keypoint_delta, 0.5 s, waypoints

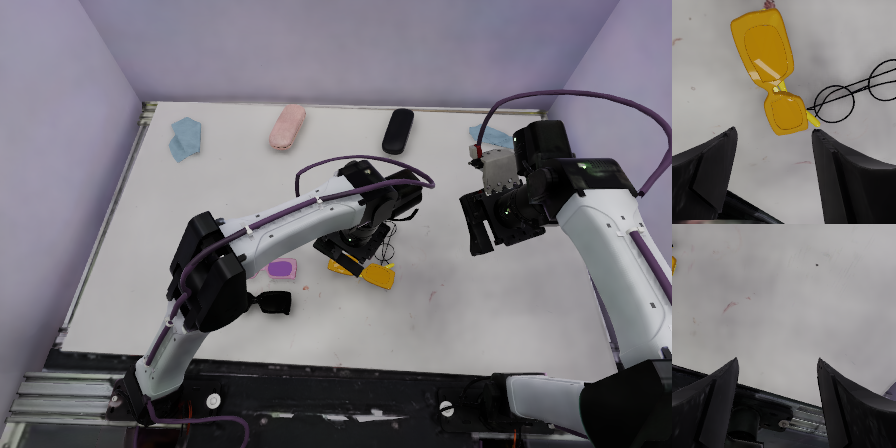R 281 605 306, -11 95 31, 94 0 33, 64. L 53 689 312, -13 98 15, 56 -6 83, 62. Camera 778, 0 87 49, 100 0 0

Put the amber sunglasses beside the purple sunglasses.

R500500500504500501496500498 L497498495495499506486497501
